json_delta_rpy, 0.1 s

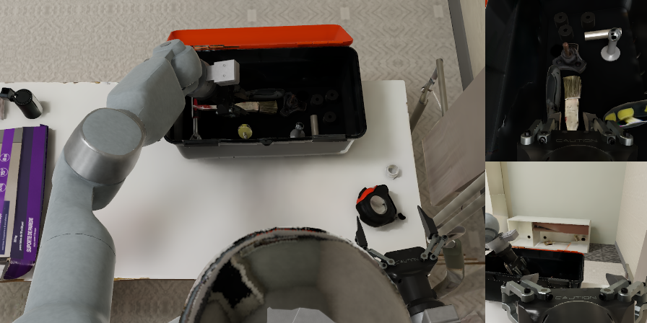R 296 -215 308, 95 14 -28, 15 -99 3, 101. L 627 14 25, 16 -45 -88, -99 -1 -17, 35. Camera 24 27 1269, 35 0 -94, -1 -100 0

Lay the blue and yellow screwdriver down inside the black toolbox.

{"left": {"grip": 0.36}}
